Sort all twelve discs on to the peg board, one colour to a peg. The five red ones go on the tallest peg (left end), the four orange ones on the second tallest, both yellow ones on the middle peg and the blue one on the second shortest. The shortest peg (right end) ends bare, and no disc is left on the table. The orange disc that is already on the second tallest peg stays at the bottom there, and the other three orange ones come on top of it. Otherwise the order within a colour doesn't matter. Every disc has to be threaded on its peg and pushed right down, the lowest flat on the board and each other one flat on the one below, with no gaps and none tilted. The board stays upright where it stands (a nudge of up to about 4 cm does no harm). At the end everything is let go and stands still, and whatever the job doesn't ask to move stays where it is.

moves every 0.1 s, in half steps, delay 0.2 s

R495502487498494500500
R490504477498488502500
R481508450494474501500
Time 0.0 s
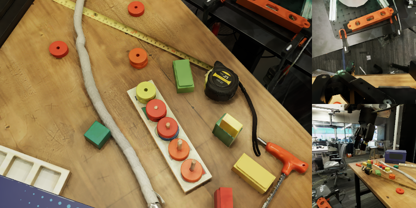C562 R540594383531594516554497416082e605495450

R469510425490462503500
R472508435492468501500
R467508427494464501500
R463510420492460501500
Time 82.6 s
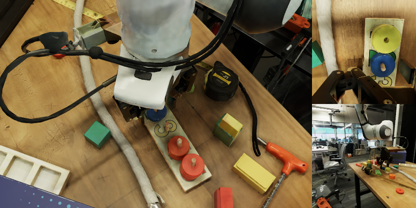C562 R500640319500600500587500550056e557506396

R504494504
R504484504
R504474504
R496458520
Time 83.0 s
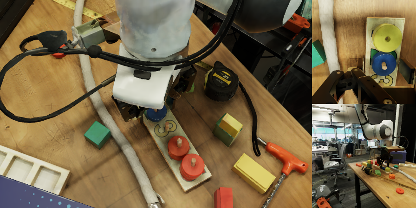C562 R500639318500600499587501550056e557505397

R491446535
R486460547
R485478553
R489498551
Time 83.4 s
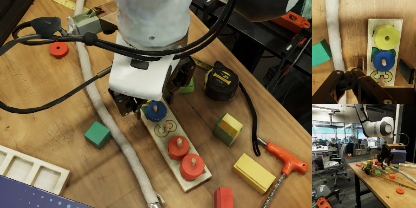C562 R498634319499600499587502549056e558504399

R496510546502496496500
R498512538502496496500
R501510528500494496500
R502512520500494496500
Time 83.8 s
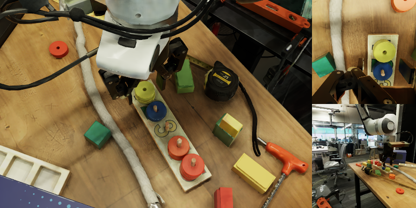C562 R495632325499600500588501547056e559502402

R503514514500494498500
R503520510498494498500
R503522508498494498500
R501520506498494498500
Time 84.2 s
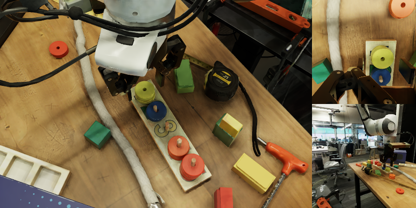C562 R495634327499600501588500547056e559502402

R500516504
R498514502
R496514502
R496514502
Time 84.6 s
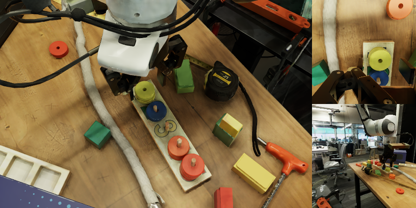C562 R496634328500600501588500548056e559502402

R498514500
R498512500
R500506498
R502502496
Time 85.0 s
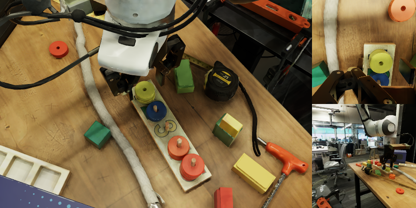C562 R495636328500600501587500550056e558502402

R502498496
R502498496
R502498498
R502498498
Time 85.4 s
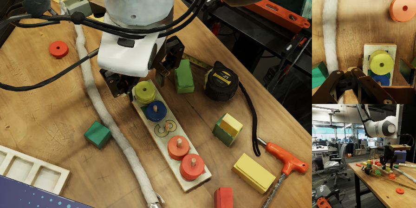C562 R495636328500600500587500550056e558503401

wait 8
R500498500500500500463
R500498500500500500463
R500498500500500500465
R500498500500500500475
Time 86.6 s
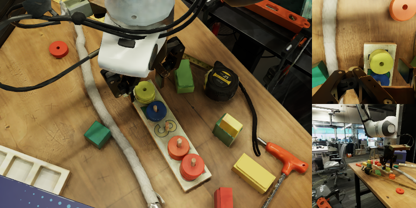C562 R495636328500600500587500550049e558503401

R500498500500500500483
R500498500500500500483
R500498500500500500483
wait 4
R502492504
R505486507
R504478504
R502474502
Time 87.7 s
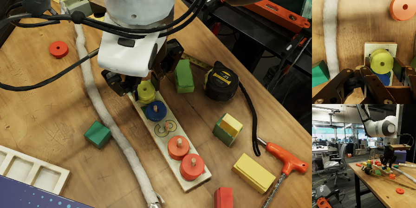C562 R495636328500600500587500550036e558502402

R509476495
R517478488
R529476465
R539476449
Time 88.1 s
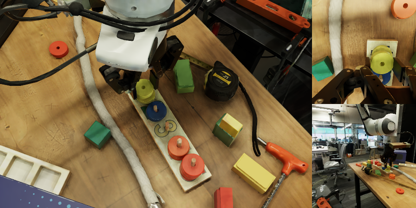C562 R495633327499600498587502550036e559502403

R537478451504504498490
R532486455504506498490
R525496464506506499490
R519502472506506499490
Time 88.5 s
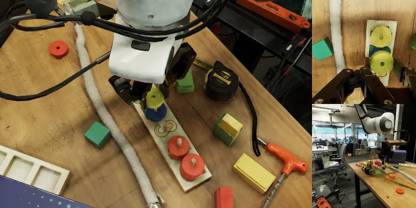C562 R500629319499600497586502551036e561501402

R514506475506504499490
R510510479506504499490
R508514483506504499490
R503514488508504499490
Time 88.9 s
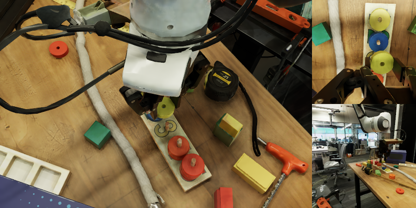C562 R503627314499600497586502551036e562501401

R501518490508504499490
R501520488508504499490
R501522488506504499490
R501522490506504499490
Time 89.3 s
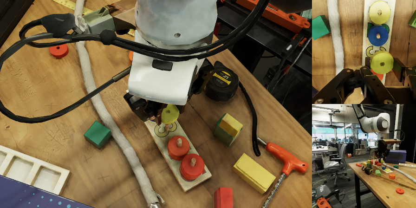C562 R505627312500600497586502551036e562502400

R499520494506504499490
R496516496506504501490
R494514497506504501490
R494514497506504501490
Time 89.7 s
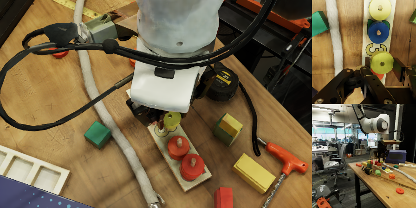C562 R506628310500600497586501551036e561503398

R494514499506504501490
R494514499506504501490
R496512500506504501490
R496508500
R498504500
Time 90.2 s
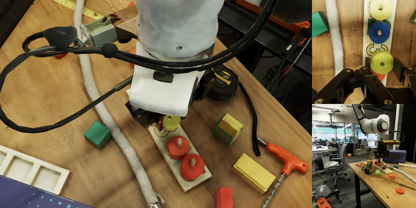C562 R506629310500600498587501550036e561503398

hold
hold
R500496502
R502498502
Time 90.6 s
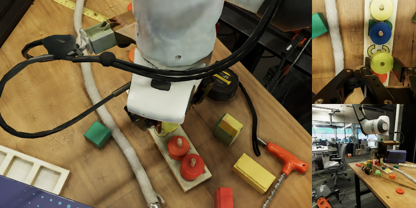C562 R505631310500600500587500549036e560504397

R502498502
R502498504
R502498504
R502498504
R502498504
R502498504
R502498504
R502498504
R502498504
R502498504
R502498504
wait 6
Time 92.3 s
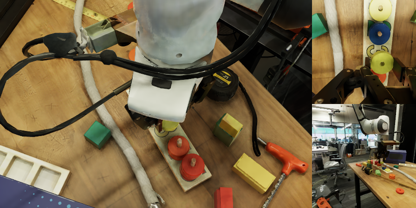C562 R505630310500600500587500549036e560504397

hold
R498504498
R500506498
R500506498
R498506496
R498506496
R498506496
R498506496
R498508496
R497508494
R497508494
R497508494
R497508494
R497508494
R496508496
R496506496
R496504498
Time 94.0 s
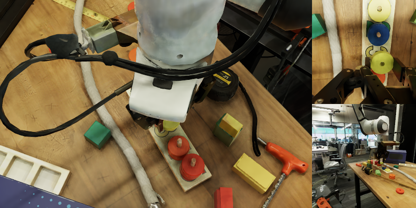C562 R506631311500600500587500549036e560504397

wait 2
R498504498
R498504498
R498506498
R498510498
R500516498
R500520500
R500518500
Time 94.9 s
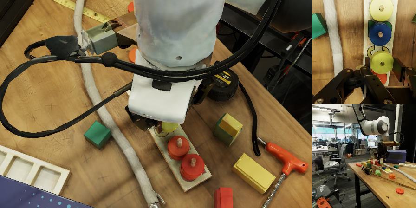C562 R505632310500600500587500549036e560504396

R500514500
R500512500
R500508500
R500508500
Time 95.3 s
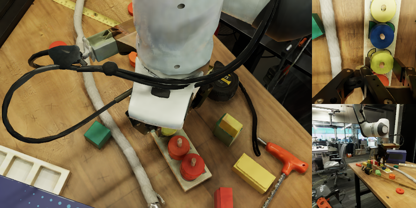C562 R505636310500600500587500549036e558506395

R502510500
R502508500
R502510500
R502512502
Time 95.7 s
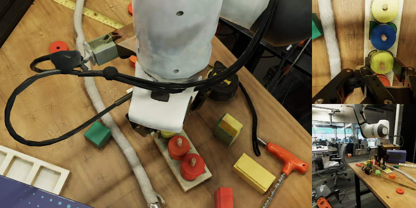C562 R505638310500600500587500549036e558506394

R502508502
R502504502
R502504502
R502504502
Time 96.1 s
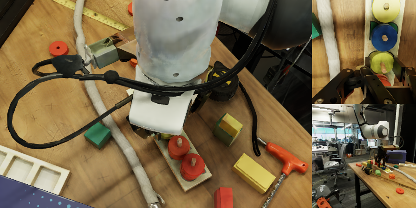C562 R505639310500600500587500550036e557507393

R502504502
R502504502
R502504502
R502504502
R502504502
R502504502
R502504502
R502504502500502500521
R502504502500502500521
R502504502500502500520
R502500502500500500512
R500496502
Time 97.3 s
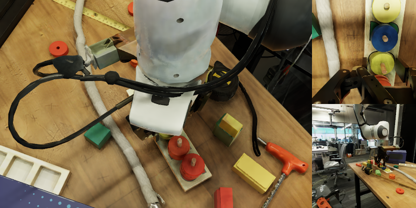C562 R505640310500600500587500549048e557507393

R500494500
R500494500
R500494500
R500494500
R500494500
R500494500
R500494500
R500482500
R500472500
R490464519
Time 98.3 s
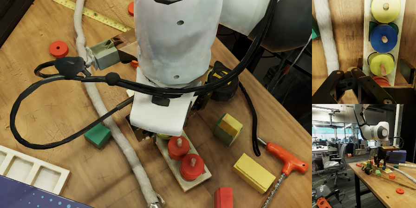C562 R505640310500600500587500549056e557507393

R482460541
R472470568
R468480585
R470490586505498494500
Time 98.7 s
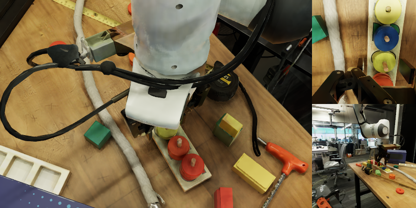C562 R503636311498600498588502548056e558506395

R484494569503498494500
R493500554503496494500
R500504542501496494500
R501506536501496494500
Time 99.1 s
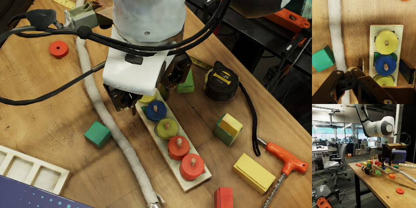C562 R496635321498600500588502547056e558504399

R499506532500496496500
R497504528
R500502520
R501506514496496496500
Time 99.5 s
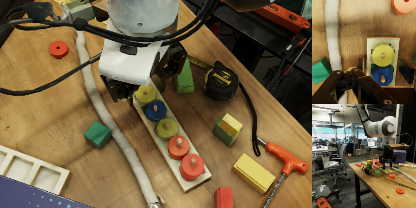C562 R495636326499600501588501547056e558503401

R503510510496496496500
R503514506
R506516505
R504514500
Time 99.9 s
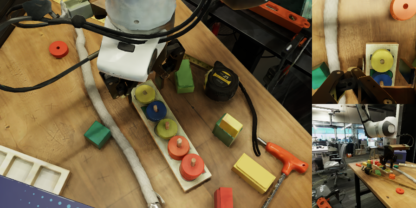C562 R495637328499600502588500548056e558503401

R504512500
R502508498
R502508498
R502508498
